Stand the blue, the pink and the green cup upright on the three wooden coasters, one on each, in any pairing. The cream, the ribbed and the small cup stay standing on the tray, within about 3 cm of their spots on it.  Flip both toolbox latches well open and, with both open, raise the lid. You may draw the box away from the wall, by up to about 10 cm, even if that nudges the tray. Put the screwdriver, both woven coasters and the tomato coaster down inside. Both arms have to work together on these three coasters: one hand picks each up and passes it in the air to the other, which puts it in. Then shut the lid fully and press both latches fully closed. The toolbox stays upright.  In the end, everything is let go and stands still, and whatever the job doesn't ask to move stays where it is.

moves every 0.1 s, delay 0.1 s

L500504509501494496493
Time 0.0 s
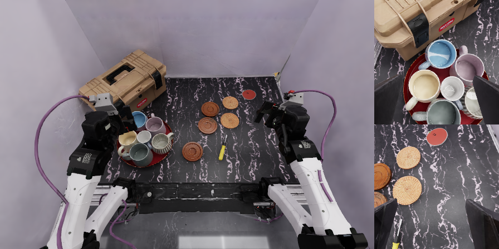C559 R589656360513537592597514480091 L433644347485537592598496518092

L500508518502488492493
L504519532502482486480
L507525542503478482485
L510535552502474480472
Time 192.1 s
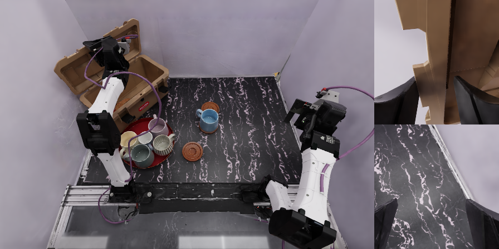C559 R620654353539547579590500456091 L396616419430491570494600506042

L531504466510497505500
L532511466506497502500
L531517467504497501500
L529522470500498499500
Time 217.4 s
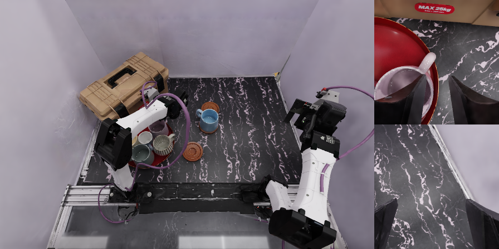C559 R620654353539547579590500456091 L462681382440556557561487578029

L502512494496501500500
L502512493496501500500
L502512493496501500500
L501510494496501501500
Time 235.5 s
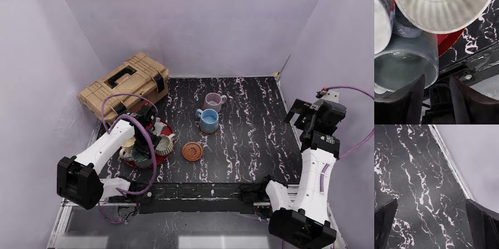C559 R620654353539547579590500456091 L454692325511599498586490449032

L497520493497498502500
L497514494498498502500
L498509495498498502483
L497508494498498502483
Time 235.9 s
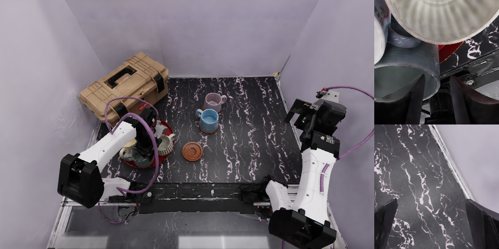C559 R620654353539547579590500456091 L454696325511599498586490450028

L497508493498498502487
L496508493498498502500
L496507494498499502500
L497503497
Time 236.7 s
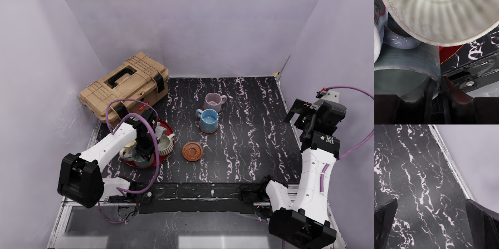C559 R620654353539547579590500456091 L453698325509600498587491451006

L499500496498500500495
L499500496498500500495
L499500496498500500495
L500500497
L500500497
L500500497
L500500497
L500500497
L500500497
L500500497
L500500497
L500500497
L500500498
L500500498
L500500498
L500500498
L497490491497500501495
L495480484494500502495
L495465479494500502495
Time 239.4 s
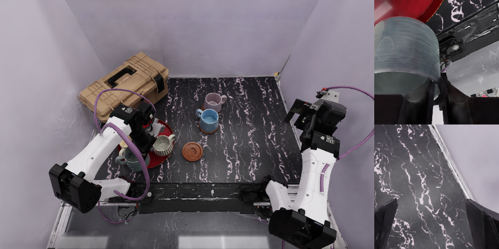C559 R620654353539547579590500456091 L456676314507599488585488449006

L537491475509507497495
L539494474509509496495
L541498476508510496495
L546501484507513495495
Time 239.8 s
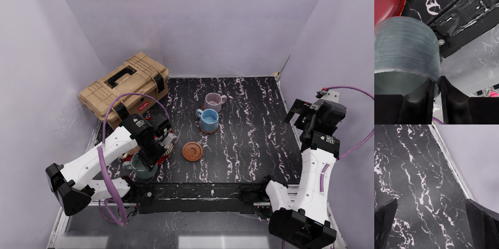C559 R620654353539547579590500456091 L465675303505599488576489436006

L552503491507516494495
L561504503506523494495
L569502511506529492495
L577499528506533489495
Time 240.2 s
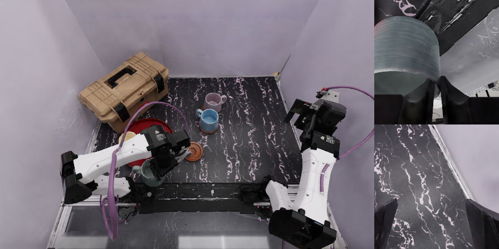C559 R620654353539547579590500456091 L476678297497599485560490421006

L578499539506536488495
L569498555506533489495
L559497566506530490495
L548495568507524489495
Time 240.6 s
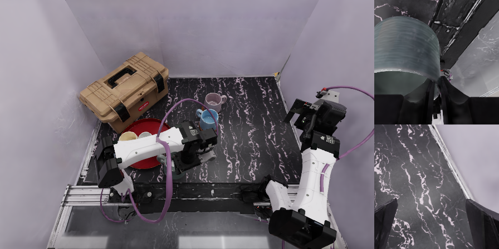C559 R620654353539547579590500456091 L497682307496599484533486407006

L538493567507518490495
L528495553507513491495
L523497541508509493495
L514503527507506494495
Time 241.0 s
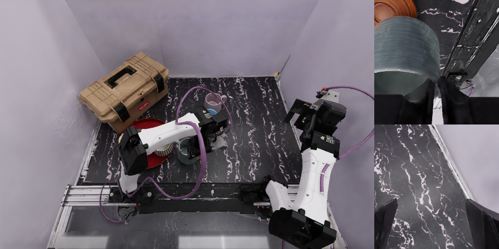C559 R620654353539547579590500456091 L506684322498599484521484404006

L510506519507503495495
L509502517507502495495
L509500516507501495495
L509496516508501494495
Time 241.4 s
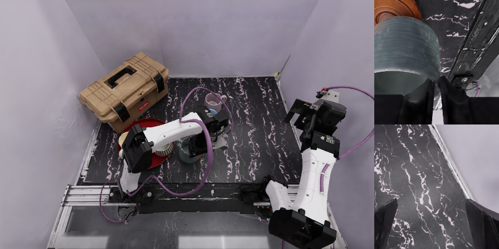C559 R620654353539547579590500456091 L506687323497598483519484403006

L509495516508500494495
L509495516508500494495
L508495516508500494495
L507494514507500495495
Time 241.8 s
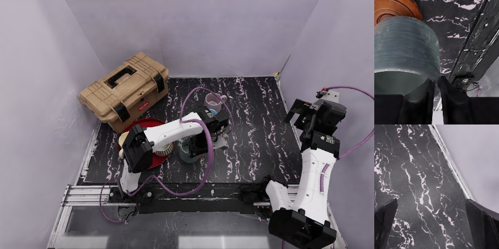C559 R620654353539547579590500456091 L507687324499599484518484403006

L506494511506501496495
L504493508505501497495
L503493505503501497495
L502493503502500498495
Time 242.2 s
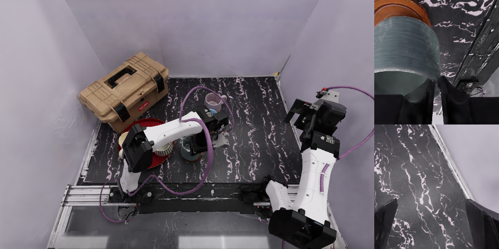C559 R620654353539547579590500456091 L507688326500599487518487402006

L502493501
L502493501
L501493500
L500495499
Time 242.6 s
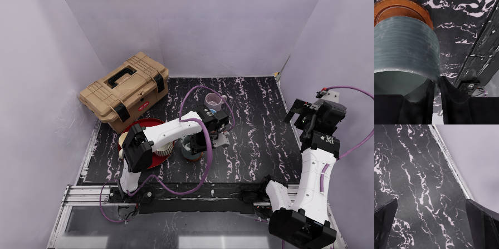C559 R620654353539547579590500456091 L508687327502599489517488402006

L499497499
L499500498
L499501498
L499502498
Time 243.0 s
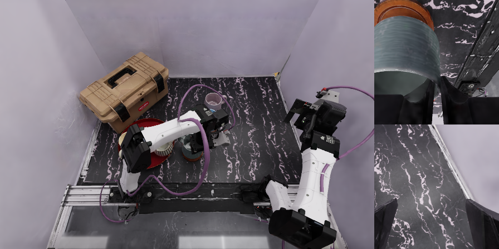C559 R620654353539547579590500456091 L508685327503599489517489402006

L499502499
L499502499
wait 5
L503510501501500499495
L506519503501500497495
L505526502
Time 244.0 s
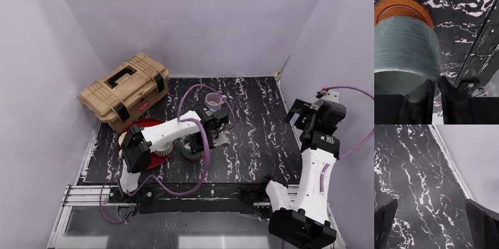C559 R620654353539547579590500456091 L508686327502599489517489402006

L503529501501500499495
L502524501
L502519501
L501518500500500500495
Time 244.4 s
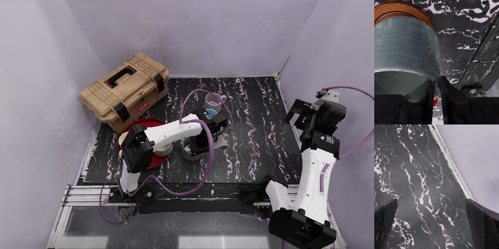C559 R620654353539547579590500456091 L508693327502599489517489402006

L499517499
L499513499
L498512499
L498509499
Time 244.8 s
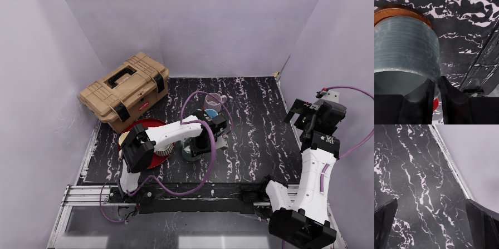C559 R620654353539547579590500456091 L508695327502599489517489402006

L499508499
L499508499499500501514
L499508499499500501511
L499507499499500501510
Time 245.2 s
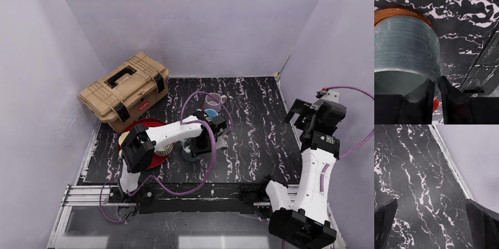C559 R620654353539547579590500456091 L508695327502599490517490402017

L499507498
L499506498
L500504499
L501503499500500500516
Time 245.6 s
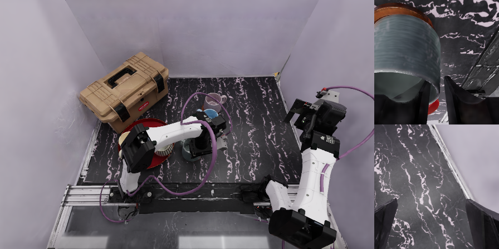C559 R620654353539547579590500456091 L507696327501599489517489402017

L502502500500500500516
L501501499500500500512
hold
hold
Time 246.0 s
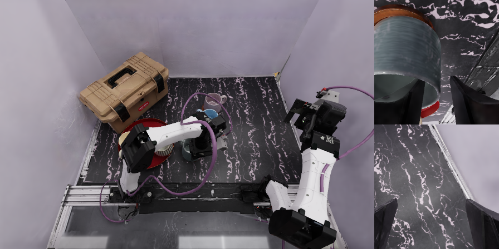C559 R620654353539547579590500456091 L507696327502599490518489402032

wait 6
L495489497498500502500
L491478495497500504500
L493466496498500503500
L498455498
L503453501502500495500
L504454501504500492500
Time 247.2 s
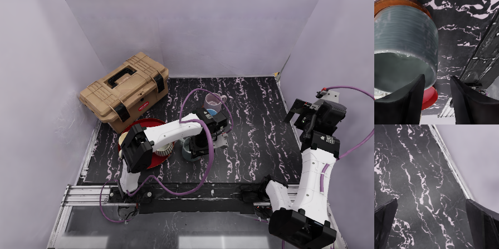C559 R620654353539547579590500456091 L508687327502599490518490402032

L499456499505500489505
L497450497507501486505
L491445493510501482518
L484443490511501480515
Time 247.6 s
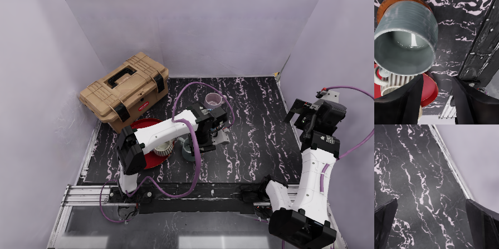C559 R620654353539547579590500456091 L507677327511599495517493402040

L478450486509501482523
L477458486508501483513
L484470490507501486516
L488478493505500489507
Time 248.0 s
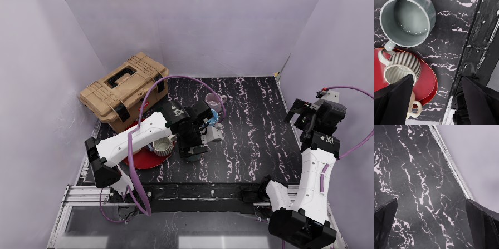C559 R620654353539547579590500456091 L498663322526596504516500401065

L496486497503500492505
L501492501502500495500
L503497502501501496500
L504498503500501497500
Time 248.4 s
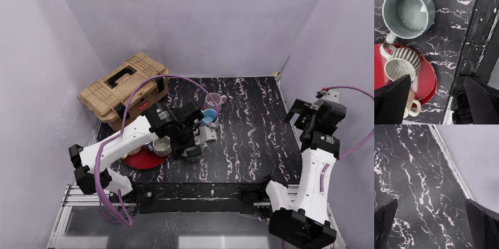C559 R620654353539547579590500456091 L496660320530595507516502401070

L504498503500501497500
L505496503501500496500
L505497502501501496500
L504497501501501497500
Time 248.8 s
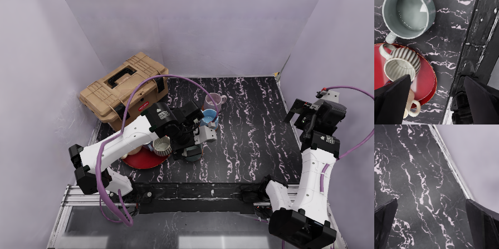C559 R620654353539547579590500456091 L497660321531595507517502401070

L502497500
L500498500
L499498500
hold
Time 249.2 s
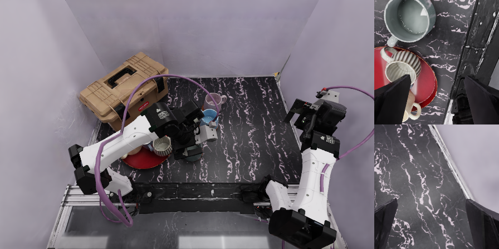C559 R620654353539547579590500456091 L498660321533594507516502401070

hold
hold
hold
hold
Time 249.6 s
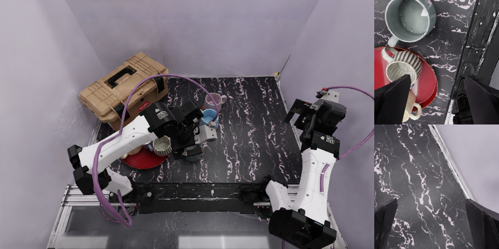C559 R620654353539547579590500456091 L497659321533594507516502401070

hold
hold
hold
hold
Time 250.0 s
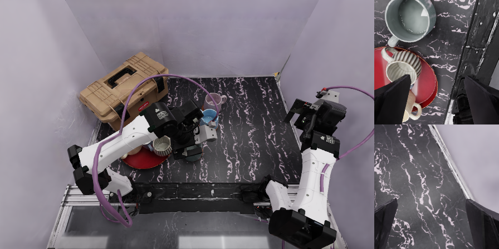C559 R620654353539547579590500456091 L497659321533594507516502401070

hold
hold
hold
hold
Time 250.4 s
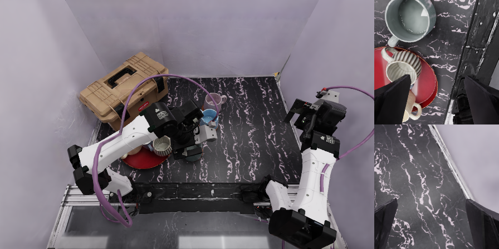C559 R620654353539547579590500456091 L497659321533594507516502401070

hold
hold
hold
hold
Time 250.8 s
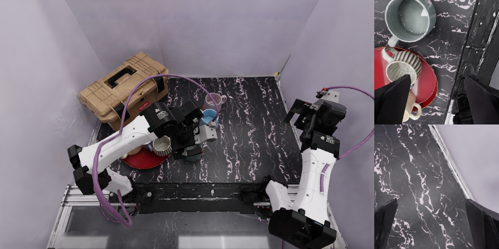C559 R620654353539547579590500456091 L497659321533594507516502401070

done
